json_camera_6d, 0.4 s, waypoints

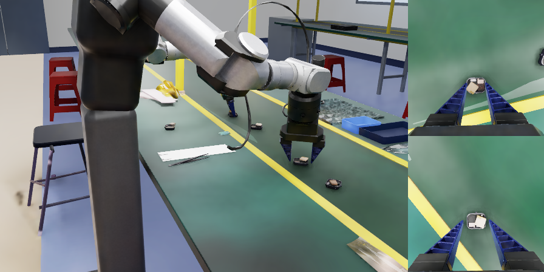R 296 69 1225, 9 77 63, 97 8 -24, 62. L 124 -98 1692, 34 87 36, 11 34 -93, 44. Camera 501, 0 -94 -34
{"right": {"position": [0.296, 0.069, 1.225], "rotation": [0.240, -0.636, 0.733, 0.966, 0.084, -0.244], "gripper": 0.062}, "left": {"position": [0.124, -0.098, 1.692], "rotation": [0.934, -0.357, -0.024, 0.107, 0.340, -0.934], "gripper": 0.044}}

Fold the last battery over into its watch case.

{"right": {"position": [0.295, 0.045, 1.215], "rotation": [0.240, -0.638, 0.732, 0.966, 0.083, -0.244], "gripper": 0.070}, "left": {"position": [0.124, -0.102, 1.690], "rotation": [0.934, -0.358, -0.023, 0.107, 0.339, -0.935], "gripper": 0.064}}
